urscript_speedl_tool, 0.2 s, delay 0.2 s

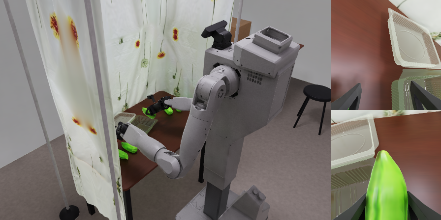R -121 1211 1742, -63 67 39, 63 15 76, 46. L -307 1208 1509, -33 63 70, 37 -59 72, 61. Base. Head 0 60. Camera 1317, 0 56 83, 100 0 0

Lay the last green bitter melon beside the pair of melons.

speedl(in_tool([0.039, 0.252, 0.069, -0.46, -0.07, 0.20]), a=5) # right
rq_move(171) # right
speedl(in_tool([0.088, 0.013, 0.100, -0.40, 0.01, -0.45]), a=5) # left
rq_move(82) # left
set_base([0.000, 0.000, 0.00])
set_head([0.00, 0.00])
